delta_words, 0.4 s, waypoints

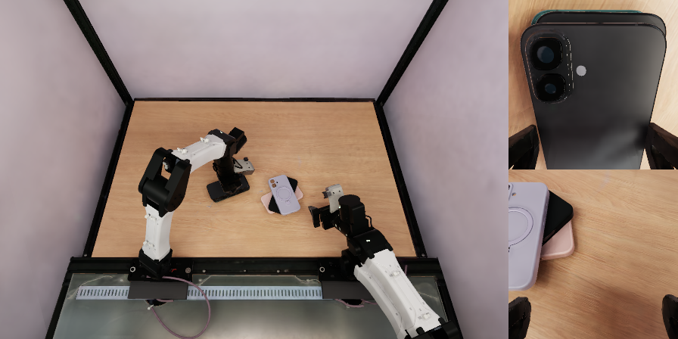R 243 880 364, -25 65 72, 94 -1 33, 93. L -89 927 466, 3 99 -10, 41 -10 -91, 71. Camera 962, 1 87 49, 100 -1 0

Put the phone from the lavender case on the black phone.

R right 0 tipaway 0 open 1 L right 1 down 1 near 1 tipnear 1 ccw 1 open 22
